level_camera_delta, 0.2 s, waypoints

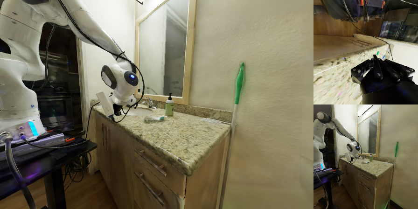R -291 154 652, -53 59 61, -52 -79 32, 0. Camera 202, 0 14 99, 100 -3 0

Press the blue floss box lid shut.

R477492576503468491500
